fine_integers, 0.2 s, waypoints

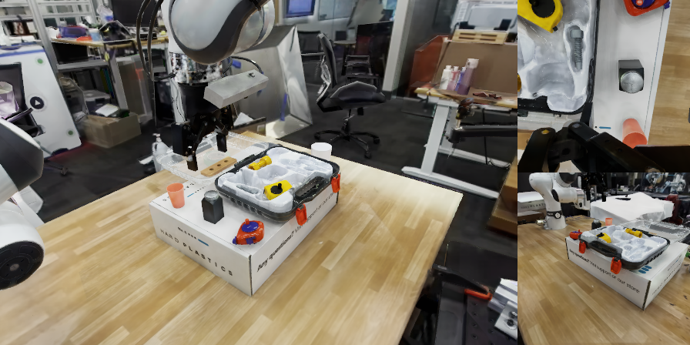R 658 36 258, 2 -3 -100, 1 100 -3, 89. Camera 264 453 543, 47 -73 -49, -85 -53 -3
65809,3589,25846,135,31216,-420,8880

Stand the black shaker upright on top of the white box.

65647,3902,25233,14,31432,-11,8856
